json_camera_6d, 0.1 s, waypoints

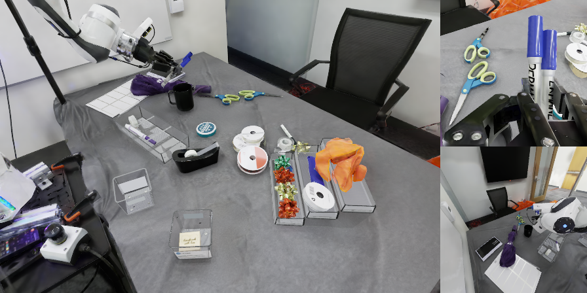R -160 -297 965, 89 36 28, -2 64 -77, 29. Camera 620, -7 -75 -66
{"arm": {"position": [-0.160, -0.297, 0.965], "rotation": [0.455, -0.680, -0.575, -0.018, 0.639, -0.769], "gripper": 0.029}}

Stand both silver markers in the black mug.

{"arm": {"position": [-0.136, -0.338, 1.016], "rotation": [0.167, -0.737, -0.655, -0.018, 0.662, -0.749], "gripper": 0.000}}
